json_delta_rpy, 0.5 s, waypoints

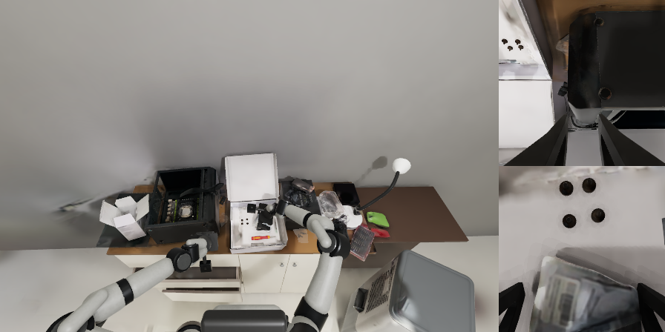R 508 -37 42, 3 45 -89, 100 -7 0, 89. L 339 177 224, 64 6 -76, -9 100 0, 24. Camera -73 -32 1127, 66 4 -75, 2 -100 -3

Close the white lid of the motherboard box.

{"right": {"position": {"x": -6.1, "y": -25.6, "z": 113.4}, "rotation": {"roll": 0.3, "pitch": 0.1, "yaw": -0.2}, "grip": 1.00}, "left": {"position": {"x": 6.4, "y": -0.8, "z": 2.1}, "rotation": {"roll": -0.2, "pitch": 0.0, "yaw": 0.1}, "grip": 0.27}}
